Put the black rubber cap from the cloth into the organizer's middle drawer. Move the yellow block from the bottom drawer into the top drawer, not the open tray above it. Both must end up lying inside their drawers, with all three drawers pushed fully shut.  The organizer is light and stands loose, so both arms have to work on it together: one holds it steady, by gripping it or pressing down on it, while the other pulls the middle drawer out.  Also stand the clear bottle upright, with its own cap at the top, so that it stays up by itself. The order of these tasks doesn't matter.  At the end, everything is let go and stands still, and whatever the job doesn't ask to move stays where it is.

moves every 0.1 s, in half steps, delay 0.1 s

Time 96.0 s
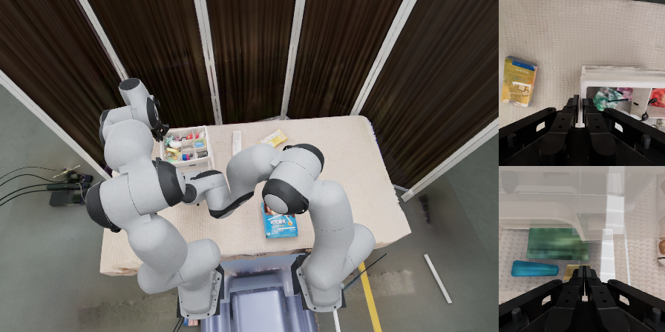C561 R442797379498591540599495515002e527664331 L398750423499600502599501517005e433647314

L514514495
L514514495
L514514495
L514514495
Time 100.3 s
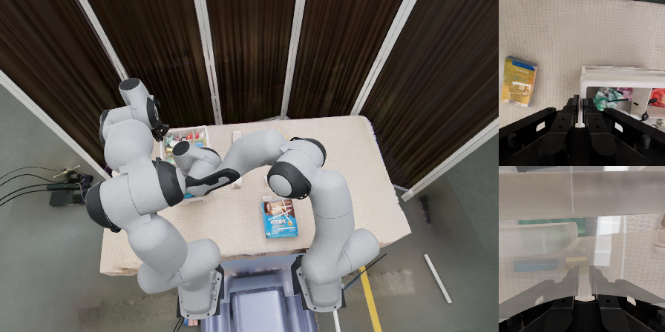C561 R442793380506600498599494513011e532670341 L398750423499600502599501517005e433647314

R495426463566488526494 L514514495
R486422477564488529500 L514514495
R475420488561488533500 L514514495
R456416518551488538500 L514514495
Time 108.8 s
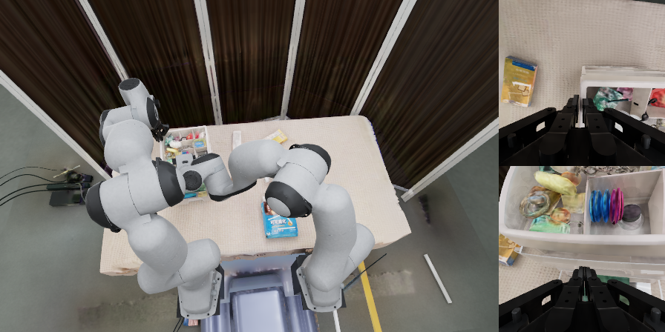C561 R423772392469580550594519528002e530661328 L398750423499600502599501517005e433647314

R505498436 L516514495
R506498432 L516514495
R508498430 L516514495
R508498430 L516514495
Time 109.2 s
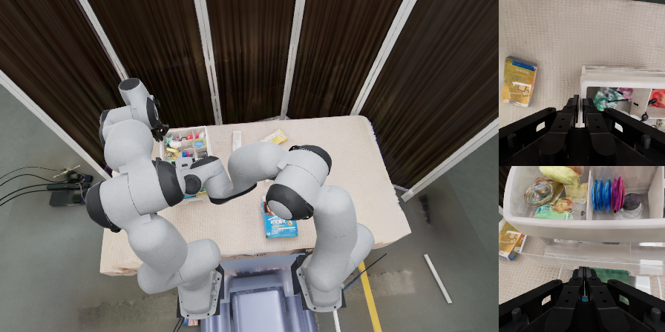C561 R423772388469581550594519528002e530659326 L398750423499600502599501516005e433647314

R510498433 L516514495
R509498437 L516514495
R513498445 L516514495
R516496453 L516514495
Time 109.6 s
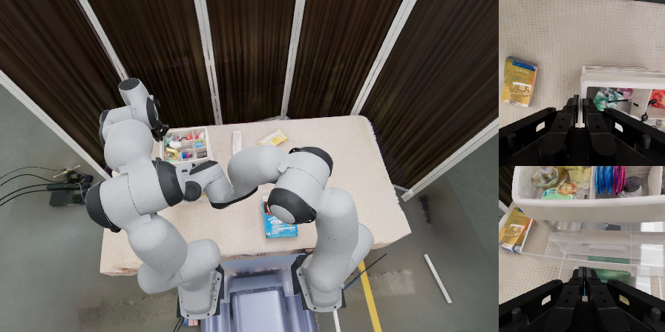C561 R423772382469581550594519528002e530658323 L398750423499600502599501516006e433647314

R519496463 L516514495
R522496472 L516514495
R528496476 L516514495
R532494479 L516514495
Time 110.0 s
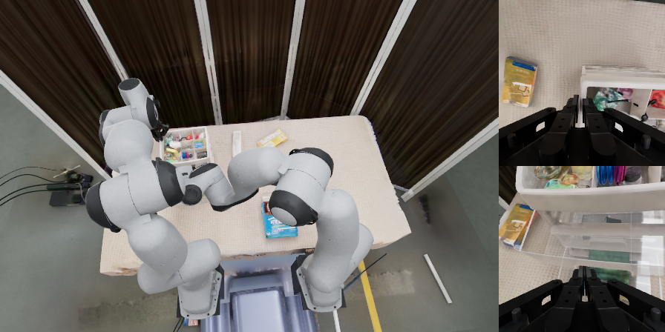C561 R424773379468581550594519528002e531657322 L398750423499600502599501516006e433647314

R536490475 L516514495
R541486471 L516514495
R545482472 L516514495
R547478472 L516514495
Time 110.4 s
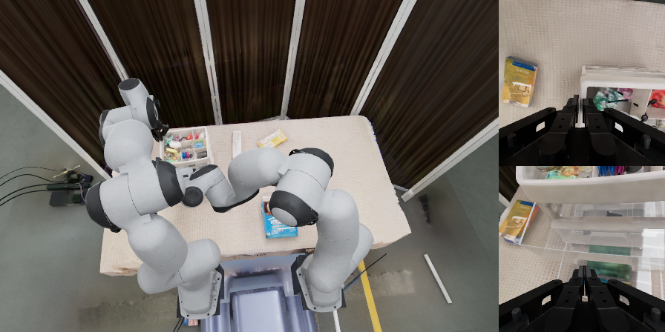C561 R424774376468581549594520529002e531657322 L398750423499600502599501516006e433647314

R546478482 L516514495
R543478490 L516514495
R541482495 L516514495
R540484497 L516514495
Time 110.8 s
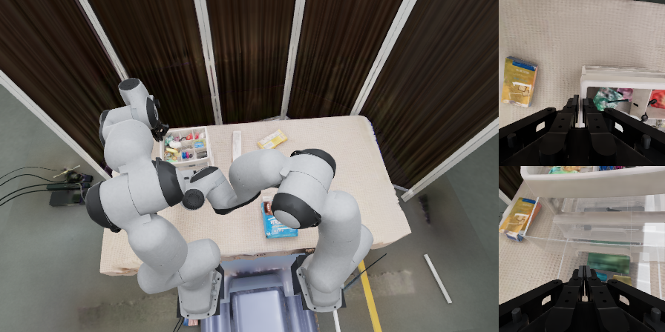C561 R425773374467581548593520529002e532656320 L398750423499600502599501516006e433647314

R538486497 L516514495
R538486497 L516514495
R536486497 L516514495
R530490499 L516514495
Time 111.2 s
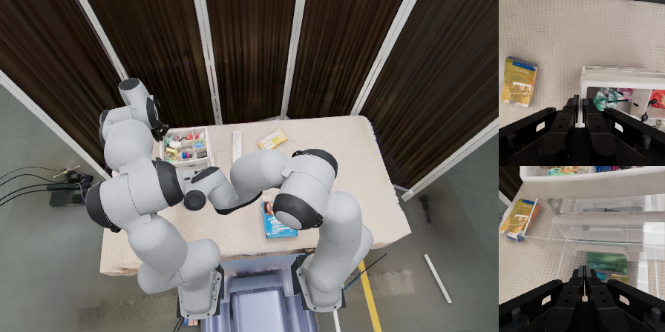C561 R427772373467581549594521529002e533655319 L398750423499600502599501516006e433647314

R520494500 L516514495
R510498501 L516514495
L516514495
R494506501 L516514495
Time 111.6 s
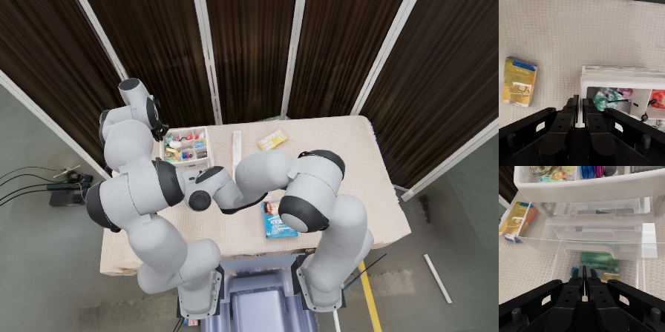C561 R431770373467580550594521528002e536652317 L398750423499600502599501516006e433647314

R492506501 L516514495
R492506501 L516514495
R492506501 L516514495
R492506501 L516514495
R492506501 L516514495
R492506501 L516514495
R492504501 L516514495
R492500503 L516514495
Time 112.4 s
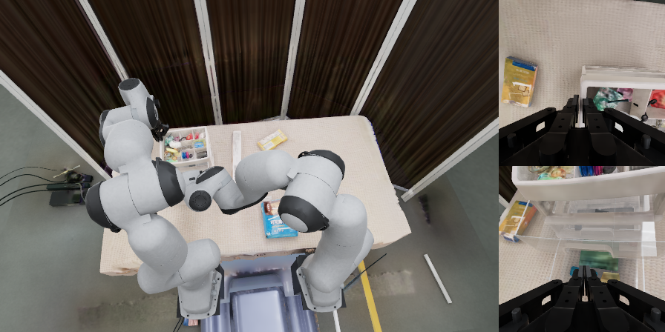C561 R431771373468581550594521528002e536653317 L398750423499600502599501516006e433647314

R492498503 L516514495
R492498503 L516514495
R496498502 L516514495
L516514495
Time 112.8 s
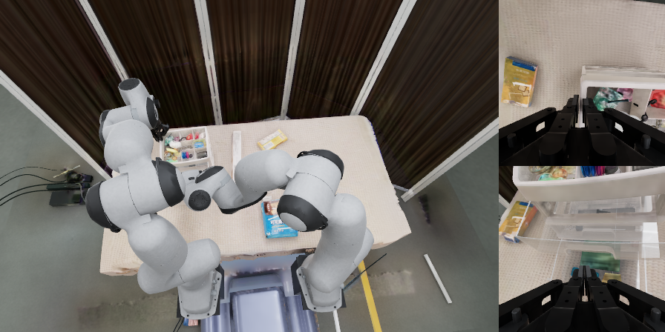C561 R430771373467580550594521528002e535653318 L398750423499600502599501516006e433647314

L516514495
L516514495
L516514495
R508512499499506490499 L516514495
R518522500498512480499 L516514495
R532542503495522465499 L516514495
R540556503492528457499 L516514495
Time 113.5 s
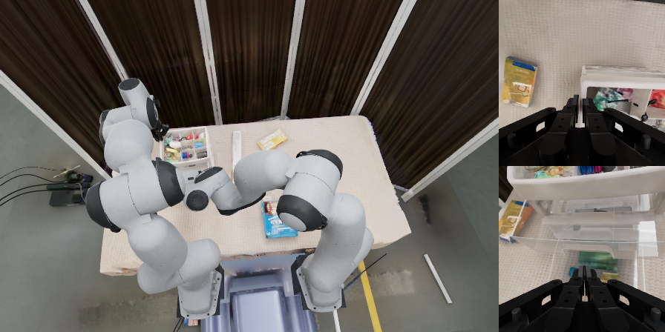C561 R431772374472582550595517525002e534654318 L398750423499600502599501516006e433647314

R536566505489520465499 L516514495
R527570508488512475499 L516514495
R523570512489506485499 L516514495
R523566516491506489499 L516514495
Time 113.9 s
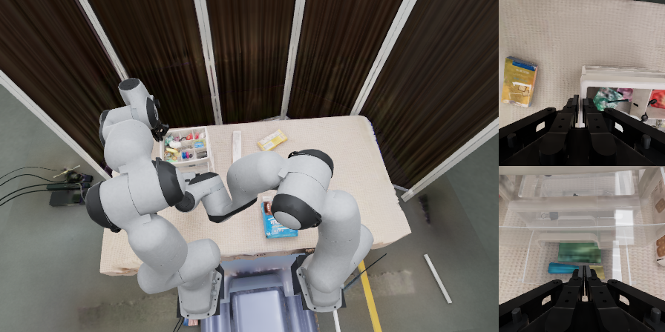C561 R435781374489586549599504516002e531656320 L398750423499600502599501516006e433647314

R519556514495504492499 L516514495
R513548511497502494499 L516514495
R509538507 L516514495
R506534502 L516514495
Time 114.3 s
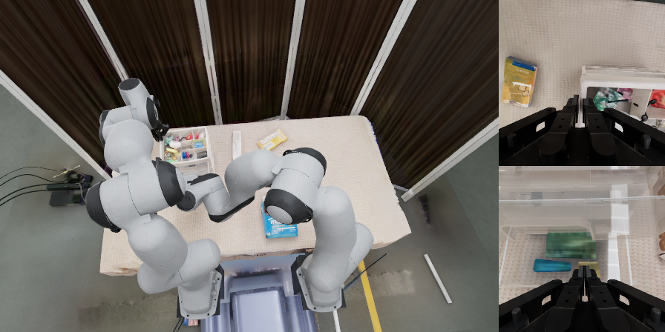C561 R438790375493588546599501514002e528660324 L398750423499600502599501516006e433647314

R504522496 L516514495
R503512492 L516514495
R503504488 L516514495
R503498486 L516514495
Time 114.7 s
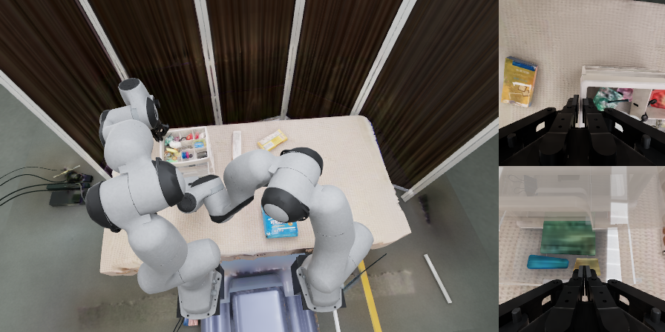C561 R438793374493589546599500514002e526662326 L398750423499600502599501516006e433647314

R507498485 L516514495
R509498483 L516514495
R514498481 L516514495
R516498479 L516514495
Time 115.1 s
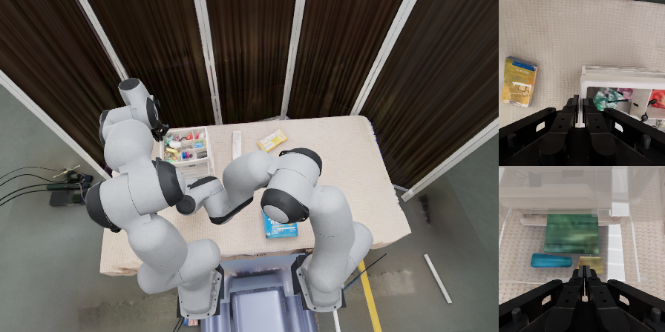C561 R437793372493589546599501515002e526662325 L398750423499600502599501516006e433647314

R518494481 L516514495
R519490484 L516514495
R521478488 L516514495
R523466490 L516514495
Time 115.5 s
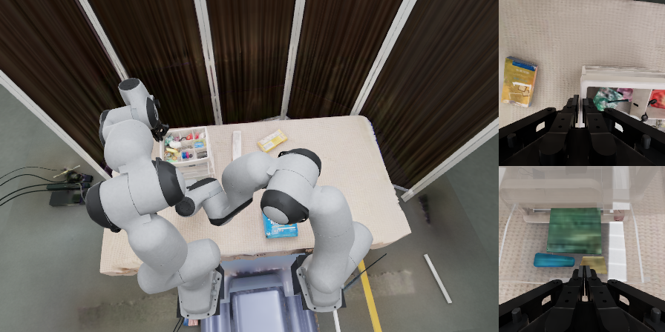C561 R436793371492589546599501515002e525662325 L398750423499600502599501516006e433647314

R525452484498504498499 L516514495
R528440478496504496499 L516514495
R535448465493504493499 L516514495
R542458455491502489499 L516514495
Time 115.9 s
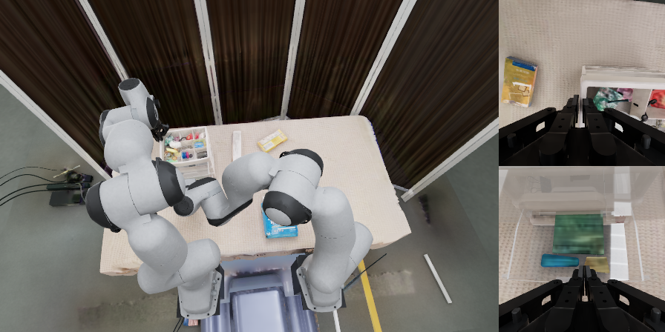C561 R434789370491589545599503514002e527660323 L398750423499600502599501516006e433647314

R545472464493502489499 L516514495
R544484476495502490499 L516514495
R543490488497502490499 L516514495
R541494493497502492499 L516514495
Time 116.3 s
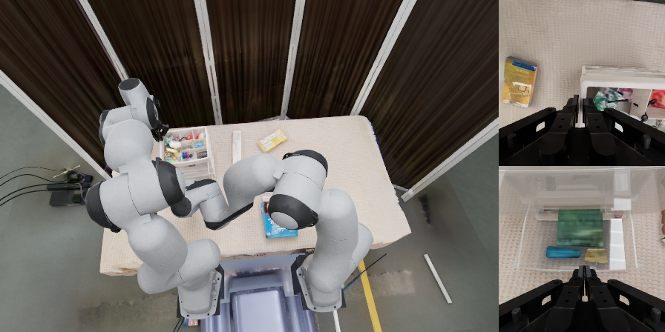C561 R435786366492590543599502515002e529657321 L398750423499600502599501516006e433647314

R539494493497502492499 L516514495
R537492493497502492499 L516514495
R531490493499502494499 L516514495
R521488494 L516514495
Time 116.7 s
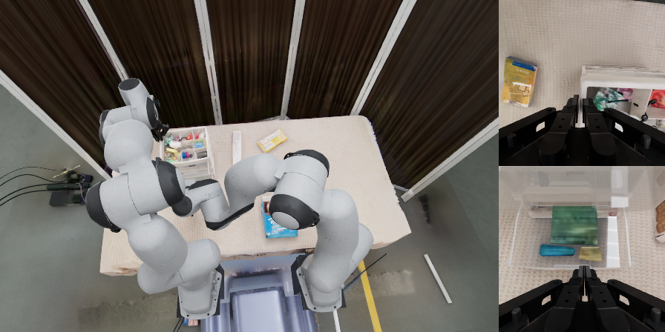C561 R438786365494591542599500514002e530657320 L398750423499600502599501516006e433647314

R510492495 L516514495
R504496498 L516514495
L516514495
R496504502 L516514495
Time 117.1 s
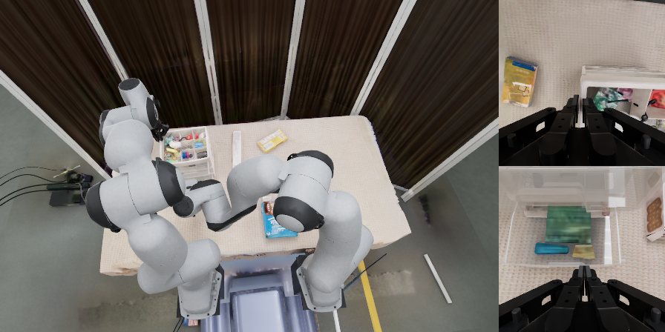C561 R440784364496590542599498514002e531655318 L398750423499600502599501516006e433647314

R496506502 L516514495
R496506502 L516514495
R496506502 L516514495
R496506502 L516514495
R496506502 L516514495
R494506501 L516514495
R494504501 L516514495
R494504501 L516514495
R494502503 L516514495
R494500503 L516514495
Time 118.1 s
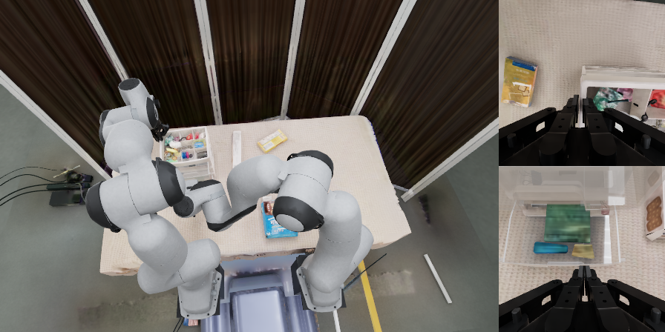C561 R441785364496591542599498514002e531655319 L398750423499600502599501516006e433647314

R494498503 L516514495
R494498503 L516514495
R494500503 L516514495
L516514495
L516514495
